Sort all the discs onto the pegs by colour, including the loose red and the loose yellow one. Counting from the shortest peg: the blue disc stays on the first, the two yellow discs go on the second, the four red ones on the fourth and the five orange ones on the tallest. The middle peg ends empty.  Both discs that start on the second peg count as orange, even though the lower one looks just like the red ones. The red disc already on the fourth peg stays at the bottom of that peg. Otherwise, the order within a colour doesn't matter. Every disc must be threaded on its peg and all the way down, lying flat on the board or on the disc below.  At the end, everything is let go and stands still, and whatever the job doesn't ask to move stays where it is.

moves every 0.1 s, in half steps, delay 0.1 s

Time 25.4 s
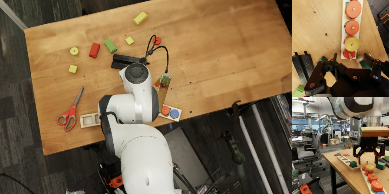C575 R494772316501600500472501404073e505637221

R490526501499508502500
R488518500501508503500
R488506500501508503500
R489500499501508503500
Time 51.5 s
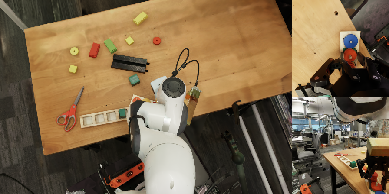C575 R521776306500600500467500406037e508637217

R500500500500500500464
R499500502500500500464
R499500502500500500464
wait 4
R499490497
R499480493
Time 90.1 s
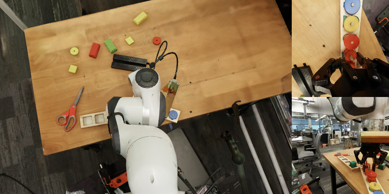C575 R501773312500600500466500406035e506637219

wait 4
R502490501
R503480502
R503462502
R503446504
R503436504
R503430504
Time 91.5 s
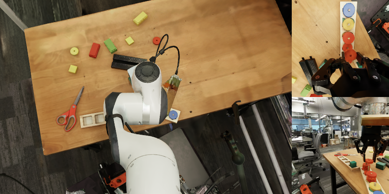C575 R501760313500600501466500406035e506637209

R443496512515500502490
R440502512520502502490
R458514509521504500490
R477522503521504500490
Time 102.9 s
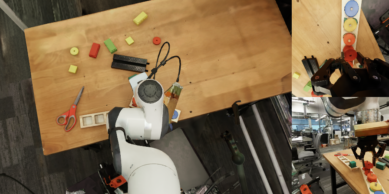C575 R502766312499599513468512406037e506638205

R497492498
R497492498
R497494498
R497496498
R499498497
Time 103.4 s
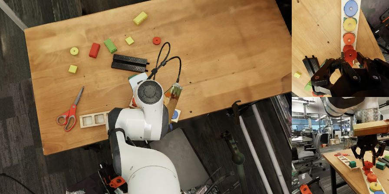C575 R501765311499599514467513407037e506638204

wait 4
R500504500
R499506502
R501508507
R499510513
R500512516
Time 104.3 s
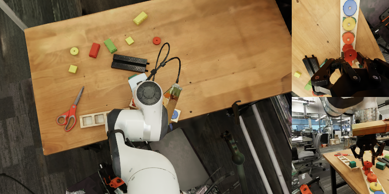C575 R501765311499599514467513407037e506638203

R500512516
R500510516
R500508516
R500508516
R501506514
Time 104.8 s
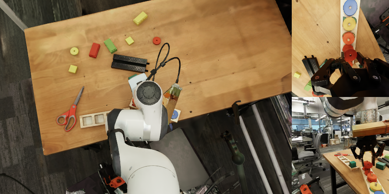C575 R501766312499599515467513407037e506638205

R500506512
R502508505494500499490
R502510501492500498490
R501508498488500498490
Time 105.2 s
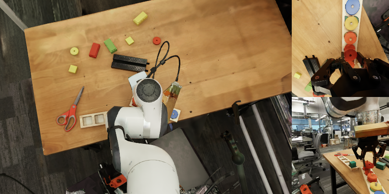C575 R501767313499599513466512407037e506637208

R502504497483500497490
R504506497479500497490
R505508498478500499490
R505506498483500497490
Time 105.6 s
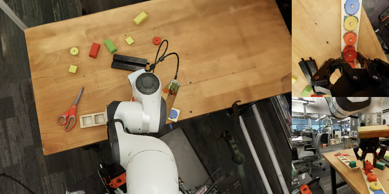C575 R500769313499600505466505406037e506637213

R506508497488500498490
R507508495492500498490
R507504492
R507504492
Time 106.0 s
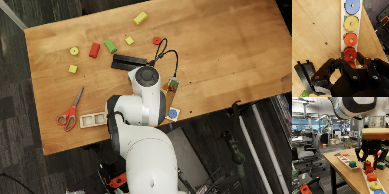C575 R500771314499600501466501406037e506637218

R507506495
R507502495
R506504497
R506508497
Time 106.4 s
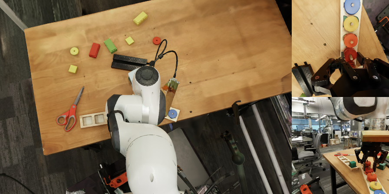C575 R500773313500600499466499406037e505637220

R506506497
R507504495
R506504494
R506504494
R506504494
R506504494
R507504492
R507504492
R507504492
R507500492501500498536
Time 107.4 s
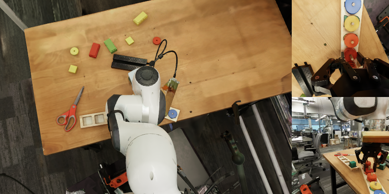C575 R500773314500600500466500406037e505637221

R507498492501500498536
R507476492501500498536
R506452494501500498528
R508406514501500498519
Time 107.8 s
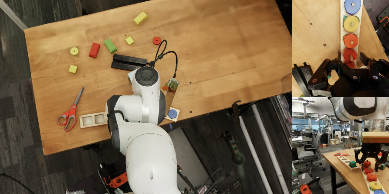C575 R500774313500600499466499406058e505637220

R509366528500500500510
R515378579
R522410620
R528450651
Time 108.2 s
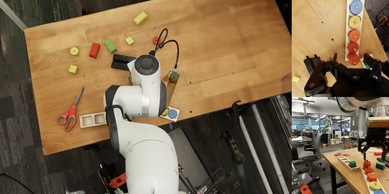C575 R501758323500600502466502406073e506637220

R532484669
R533502683491498500500
R533506690491496500500
R534504693493494501500
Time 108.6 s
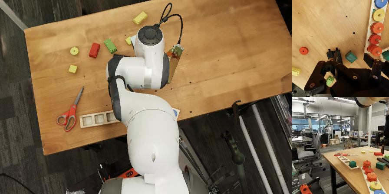C575 R504757347500600503464503407073e505640238

R531498694494494499500
R529502686494494499500
R527508678495494502500
R524516651495494502500
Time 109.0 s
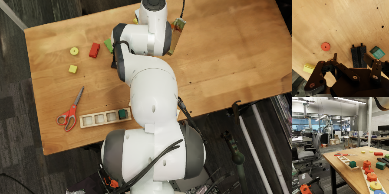C575 R507760373501600502464502407073e506649261

R522520629495494502500
R517512592496494503500
R512500564496494503500
R507486536496494503500
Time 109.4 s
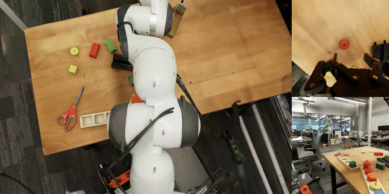C575 R509766388501600501464501407073e506659274

R505472519498494503500
R504466509499494502500
R503464504
R503466499498494503500
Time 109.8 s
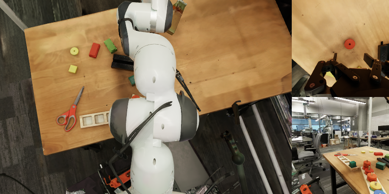C575 R509768391501600501464501407073e506662278

R504468497498494503500
R504472497
R502480497
R498488495
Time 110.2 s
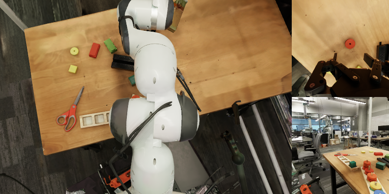C575 R510764392501600500467500406073e506662278

R497494494
R497496494
R498500495
R498500495
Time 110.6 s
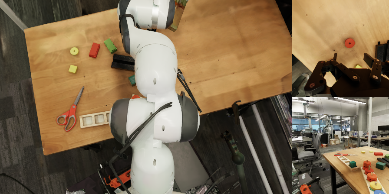C575 R510763392500600500467500406073e506662277

R500502496
R500502496
R500502496
R500502496
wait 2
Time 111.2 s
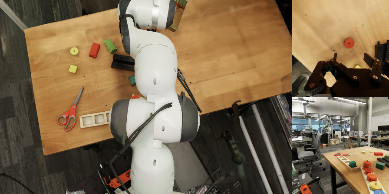C575 R510764391500600500467499406073e506662277

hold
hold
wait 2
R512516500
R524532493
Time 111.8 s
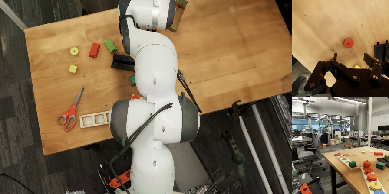C575 R510764391500600500467500406073e507662277

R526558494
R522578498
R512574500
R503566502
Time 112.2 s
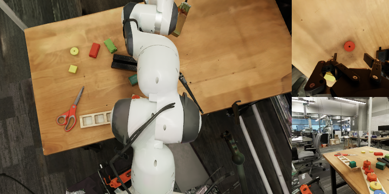C575 R514770389500600500466500406073e507662277

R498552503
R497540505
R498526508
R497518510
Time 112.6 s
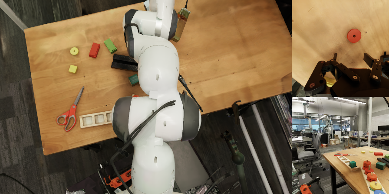C575 R514777387500600499466499406073e508663279

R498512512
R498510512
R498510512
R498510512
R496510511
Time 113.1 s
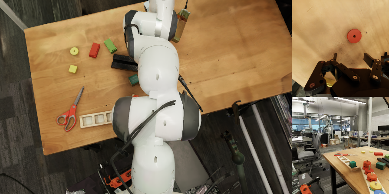C575 R514778387500600500466500406073e508664279

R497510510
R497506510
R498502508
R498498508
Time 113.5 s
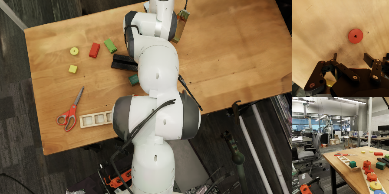C575 R514779388500600500467500406073e508664280

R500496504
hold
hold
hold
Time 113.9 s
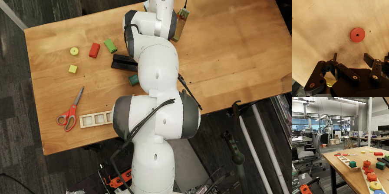C575 R514779389500600501467501406073e508665280

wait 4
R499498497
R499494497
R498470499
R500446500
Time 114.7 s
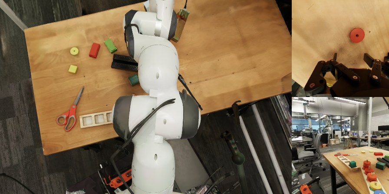C575 R514779389500600500467500406073e508665280

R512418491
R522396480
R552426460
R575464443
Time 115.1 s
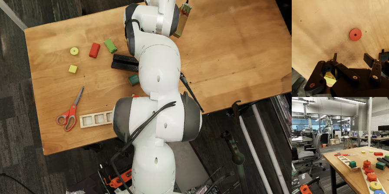C575 R516768389499600500467500406073e509662277

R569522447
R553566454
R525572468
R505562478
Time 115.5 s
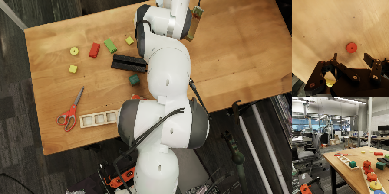C575 R526772383499600498466498406073e512660275

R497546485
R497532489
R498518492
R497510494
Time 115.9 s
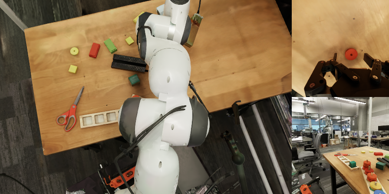C575 R526778381499600498466498406073e512661276

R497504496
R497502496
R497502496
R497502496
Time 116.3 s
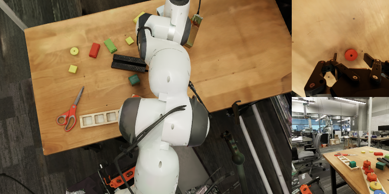C575 R526779382499600499466498406073e512661276

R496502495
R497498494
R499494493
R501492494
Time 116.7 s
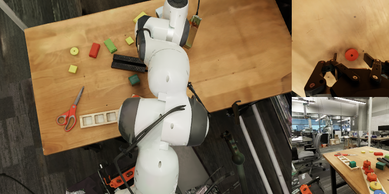C575 R525780382499600500467500406073e512661276

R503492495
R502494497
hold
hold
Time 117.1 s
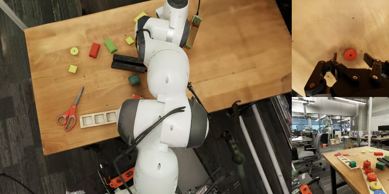C575 R526779381500600500467500406073e511660275

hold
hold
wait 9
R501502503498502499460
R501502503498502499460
